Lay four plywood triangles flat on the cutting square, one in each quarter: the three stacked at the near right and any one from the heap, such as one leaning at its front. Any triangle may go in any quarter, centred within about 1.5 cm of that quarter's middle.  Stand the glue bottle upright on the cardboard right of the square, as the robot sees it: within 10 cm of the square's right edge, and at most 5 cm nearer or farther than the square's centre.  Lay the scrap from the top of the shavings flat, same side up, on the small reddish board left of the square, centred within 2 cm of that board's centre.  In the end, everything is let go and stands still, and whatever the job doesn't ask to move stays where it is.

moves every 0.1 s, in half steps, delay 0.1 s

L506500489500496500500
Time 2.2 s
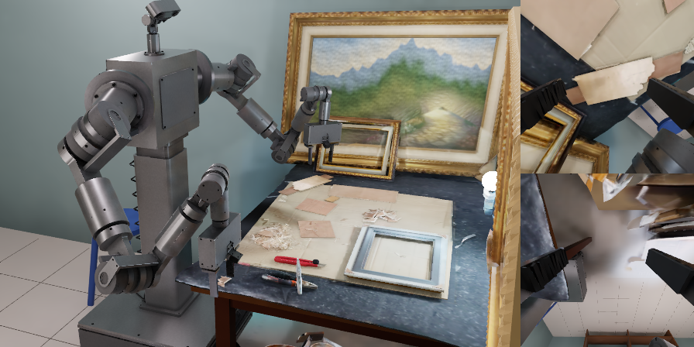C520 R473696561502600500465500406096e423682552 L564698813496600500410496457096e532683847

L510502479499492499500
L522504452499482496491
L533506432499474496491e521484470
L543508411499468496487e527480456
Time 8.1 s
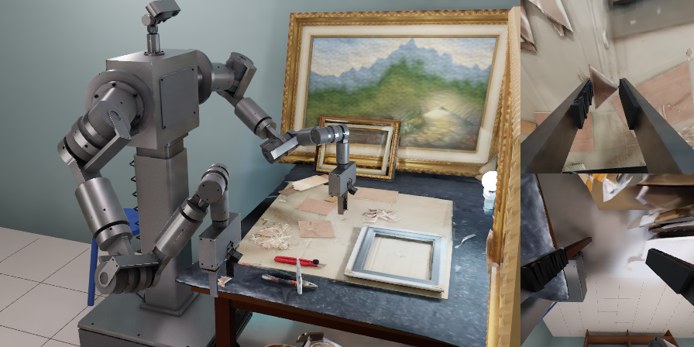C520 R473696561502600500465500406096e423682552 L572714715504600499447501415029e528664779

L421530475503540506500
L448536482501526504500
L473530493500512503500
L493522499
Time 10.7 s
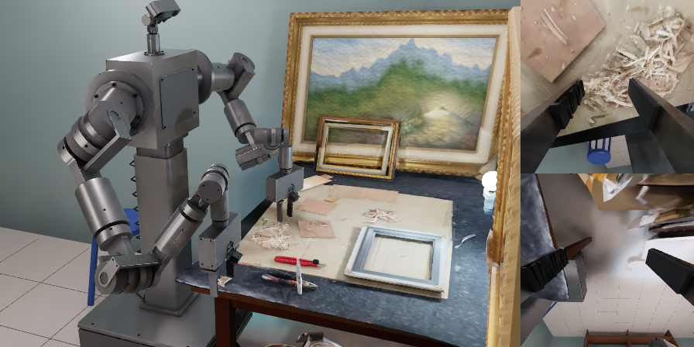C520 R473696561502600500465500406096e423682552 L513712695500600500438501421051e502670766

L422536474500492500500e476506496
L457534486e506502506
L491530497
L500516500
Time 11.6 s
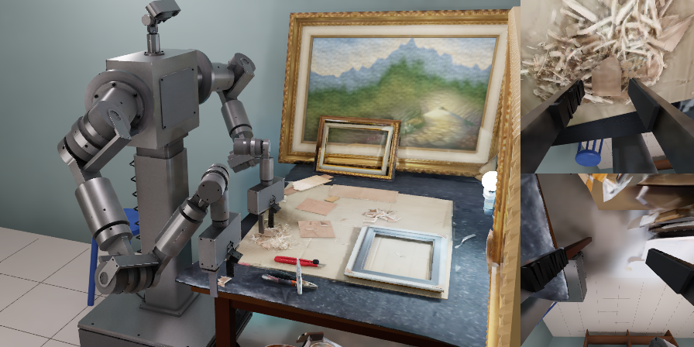C520 R473696561502600500465500406096e423682552 L503720691500600500441501419051e497671766

L500518500
L500516500e524498510
L499510501499500501495e526496508
L504502501500500500495
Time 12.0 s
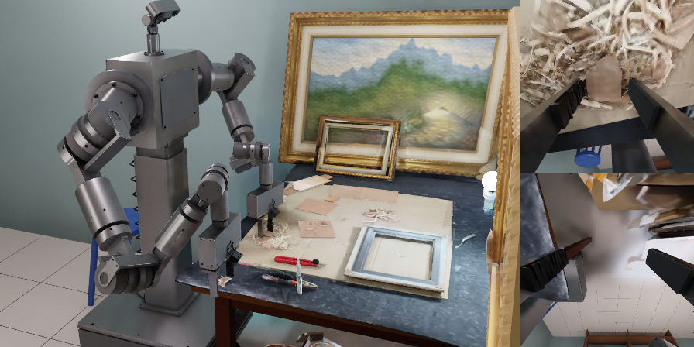C520 R473696561502600500465500406096e423682552 L503724691500600500441500419050e498671767

L500500500500500500491
L500498500500500500491
L500500500500500500491
L500500500500500500491
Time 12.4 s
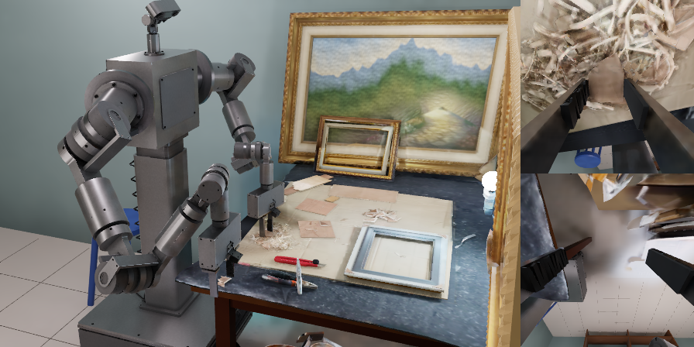C520 R473696561502600500465500406096e423682552 L503724691500600500441500419039e499671767

L500500500500500500491
L500500500500500500495
L500500500500500500495
L500500500500500500495
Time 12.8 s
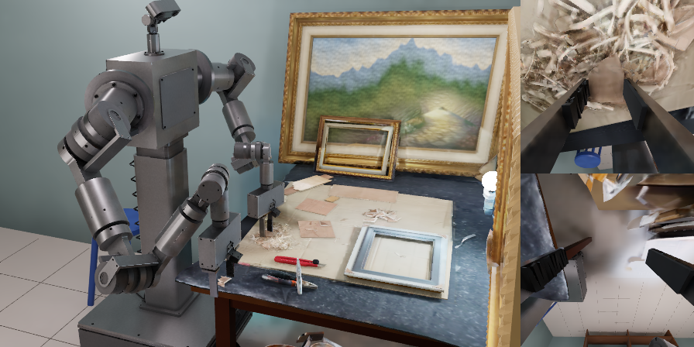C520 R473696561502600500465500406096e423682552 L503724691500600500441500419038e499671767

L500500500500500500505
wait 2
L500488500
L500478500
L513470515
L527466532e545500522
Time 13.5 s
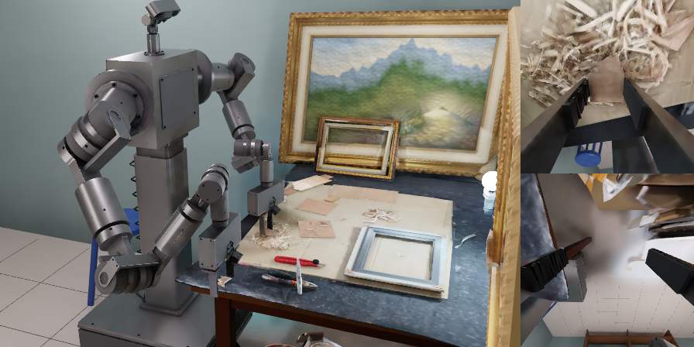C520 R473696561502600500465500406096e423682552 L503721692500600500441500419038e501671768

L549472556500494500500e563510542
L567478577499492499500
L571486587500492500500
L573492591500492500500
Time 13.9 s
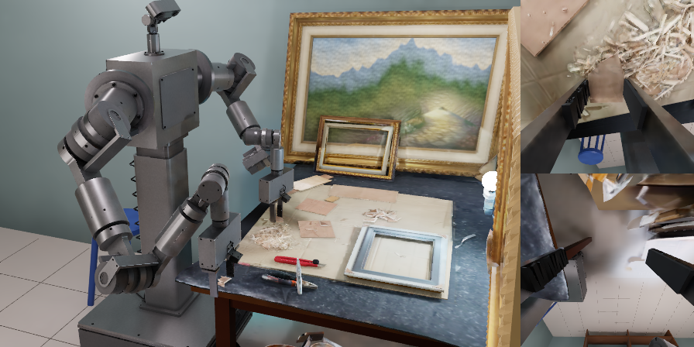C520 R473696561502600500465500406096e423682552 L514715705500600500444500417038e511674777

L574496590500494500500
L574500590500494500500
L576504591500492500500
L574506593500492500500
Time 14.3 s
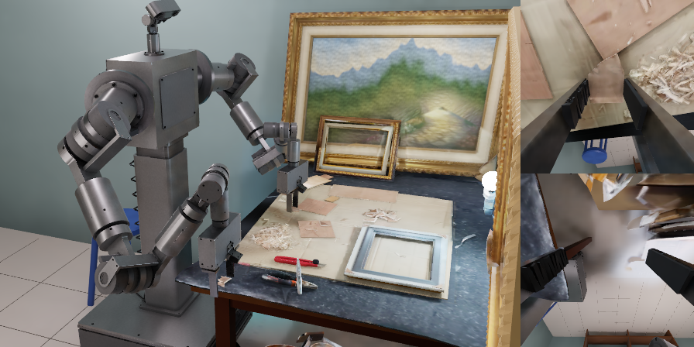C520 R473696561502600500465500406096e423682552 L532714727500600500449500414038e521680794

L573510591500492500500
L573514591500492500500
L567518586500492500500
L561522580500494500500
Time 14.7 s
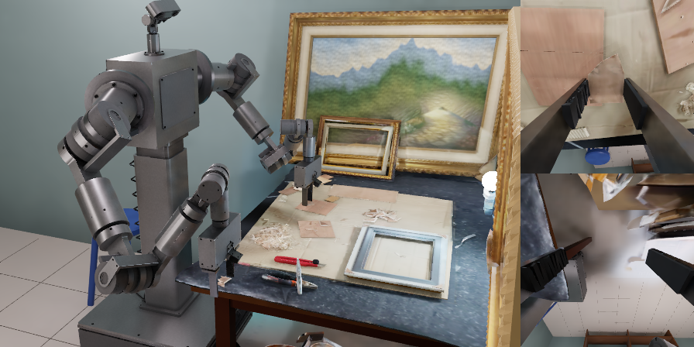C520 R473696561502600500465500406096e423682552 L546716744500600500453500412038e527682809

L544526558
L530530538501496499500
L514526520
L504520507
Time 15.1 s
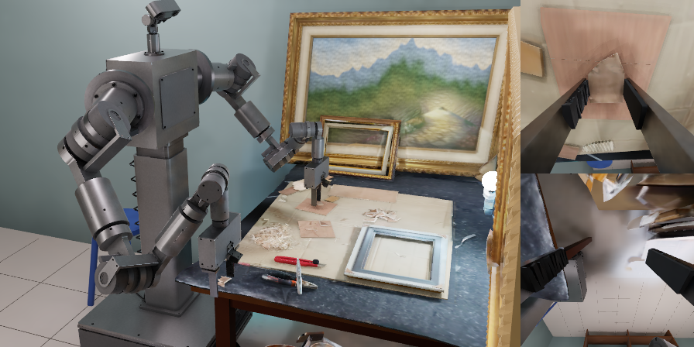C520 R473696561502600500465500406096e423682552 L554722755500600500456500410038e529684820

L501510501
hold
hold
hold
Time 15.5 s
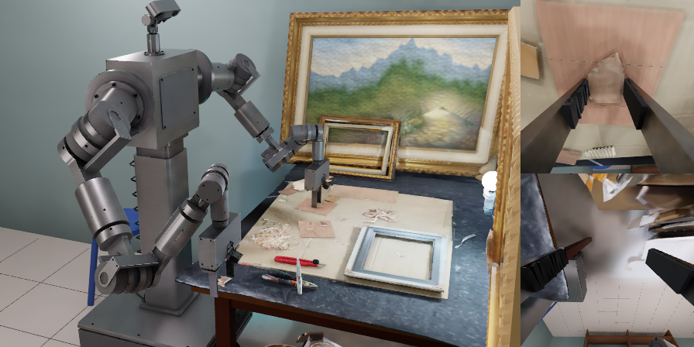C520 R473696561502600500465500406096e423682552 L554723755500600500456500410038e529684821

L500500500500500500514
L500500500500500500511
hold
hold
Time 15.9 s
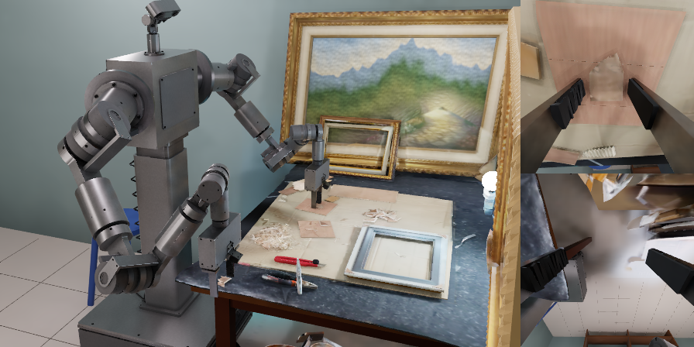C520 R473696561502600500465500406096e423682552 L554724755500600500456500410050e529684821

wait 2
R500502508500494500500 L499490501
R499504518500488500500 L499478501
R499510541500472500490 L506460517499510501500
R498516559500458500490e500502500 L510444535499518501500
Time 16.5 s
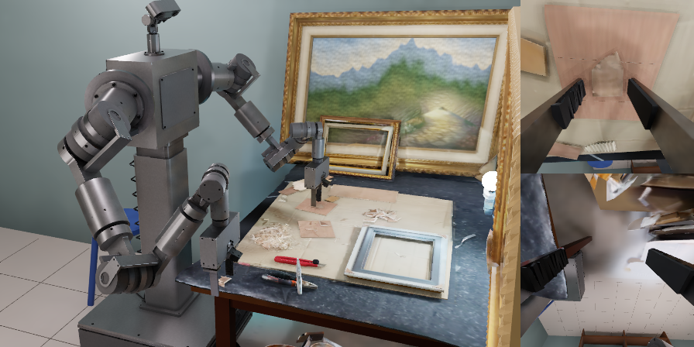C520 R473697564502600500472500404093e423683552 L554720756500600500454500411049e530683821

R496522578499446501486e503502500 L519440563500532500500
R495524588499438501488 L523442585500544500500
R497526592500436500484 L528450597499548499500
R497528592500436500488 L528456600499550499500
